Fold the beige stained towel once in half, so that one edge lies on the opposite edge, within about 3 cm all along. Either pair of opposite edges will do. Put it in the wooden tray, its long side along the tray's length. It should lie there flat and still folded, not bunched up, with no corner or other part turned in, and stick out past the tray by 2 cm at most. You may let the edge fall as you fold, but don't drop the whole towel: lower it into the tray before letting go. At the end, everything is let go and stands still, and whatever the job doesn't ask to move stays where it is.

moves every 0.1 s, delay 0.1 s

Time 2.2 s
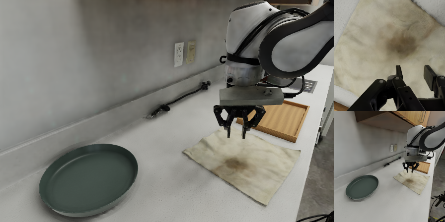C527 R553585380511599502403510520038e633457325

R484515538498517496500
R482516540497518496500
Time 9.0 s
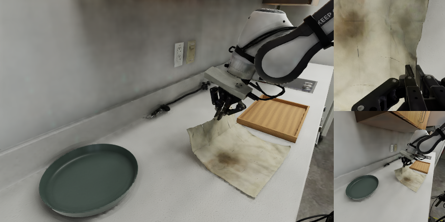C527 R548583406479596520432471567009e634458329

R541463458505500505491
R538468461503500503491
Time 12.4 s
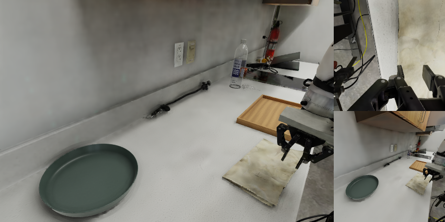C527 R590596365493600507429490570034e650448305

hold
hold
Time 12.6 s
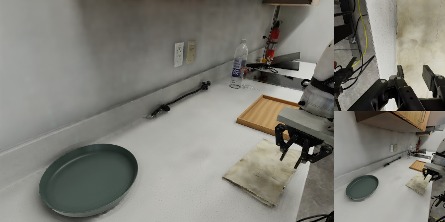C527 R590597365493600506429491570034e649448306

R501499499
R501499499
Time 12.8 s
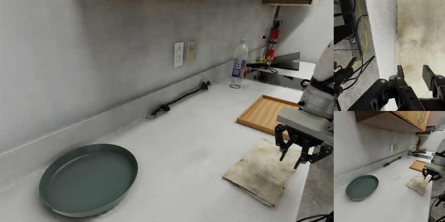C527 R590597365493600506429491570034e649448306

R501499499
R501499499
R501499499
R501499499
R501499499
R501499499
R501499499
R501499499
R501499499
R501498499
R501498499
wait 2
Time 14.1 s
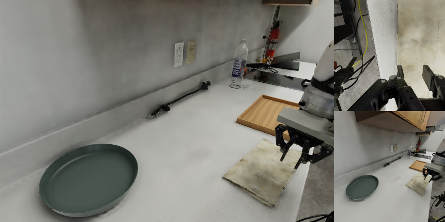C527 R590597365493600506429491570034e650448306

hold
hold
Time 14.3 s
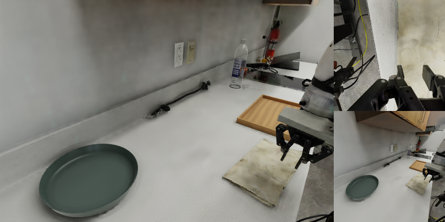C527 R590596365493600507429490570034e650448305

R500499507500491500500
R500498514500483500500
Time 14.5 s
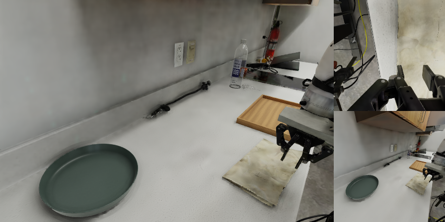C527 R590596365493600507429490570034e650448305

R501497521500477500500
R502497527499474500500
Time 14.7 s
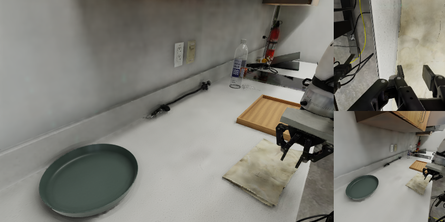C527 R590596365493600507425490566034e650448305

R502498528499473500500
R501499528498472500500
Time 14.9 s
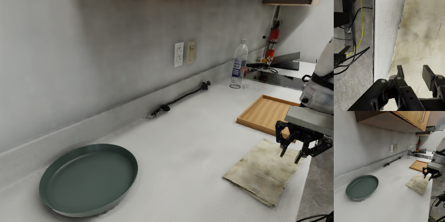C527 R591595369492599507416490553034e651448306

R501501528498472500500
R501503528497472500500
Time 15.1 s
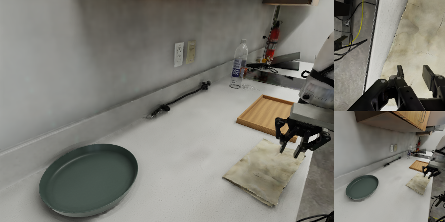C527 R592593372491599506409490540034e651448306

R501505529497472500500
R502506530497471500500
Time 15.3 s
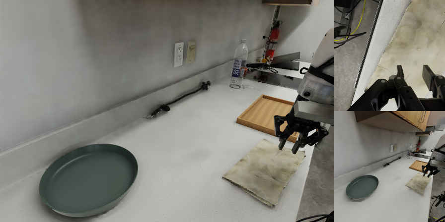C527 R593593375491599505405490531034e651448307

R503507530497471500500
R505507531497472500500
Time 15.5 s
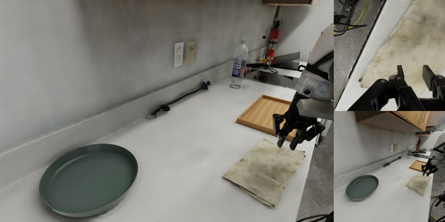C527 R593592378491599504402490517034e651448309

R506508531498472500500
R507508531498472501500
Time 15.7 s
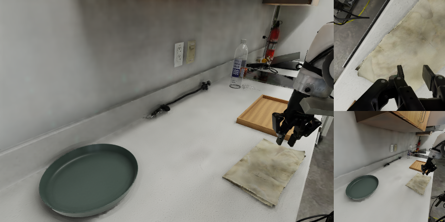C527 R594592382491600501400491499034e650448311

R508508530498472501500
R509508530497472500500
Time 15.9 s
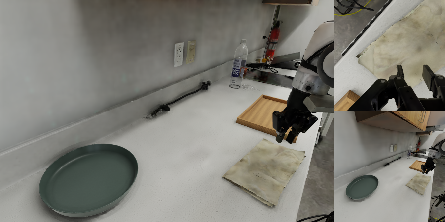C527 R595592385491600500402491485034e649449313

R510509529498472500500
R510509530498471500500
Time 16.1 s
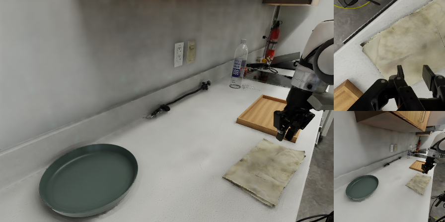C527 R597592389491600499405491471034e649449315

R510510528498473501500
R510510526498476500500
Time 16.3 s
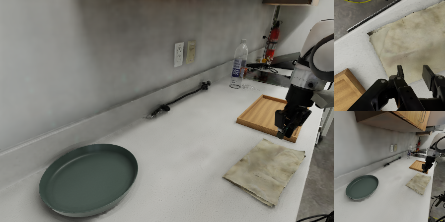C527 R598592391491600498408491461034e649450317

R509510523498480500500
R506510518498486500500
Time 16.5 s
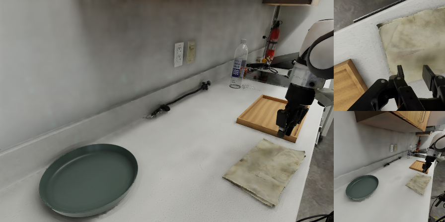C527 R600592394492600496415491448034e648450319

R506509516498488500500
R506509515498488500500
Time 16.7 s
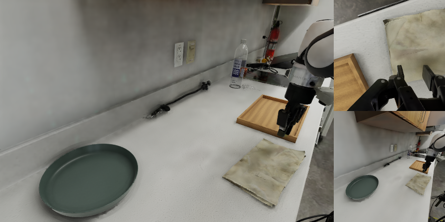C527 R601592395492600495419491443034e648451320

R507509516498487500500
R508509517499487500500
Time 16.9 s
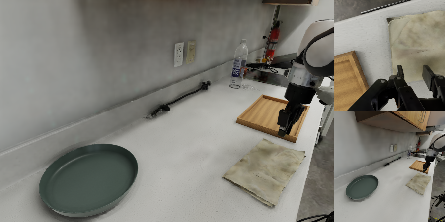C527 R601593396492600495421491439034e648451321

R509509517499488500500
R507509515499491500500
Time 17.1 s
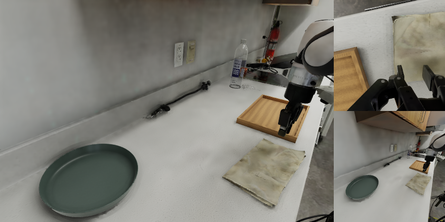C527 R602593397493600494426490434034e648451322

R506509513499494500500
R504508511499496500500
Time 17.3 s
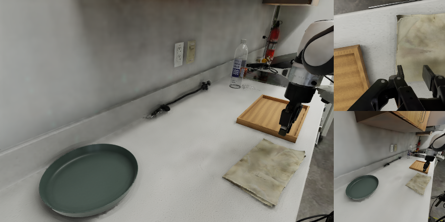C527 R603593398493600494428490432034e648451322

R504508510499497500500
R503508510
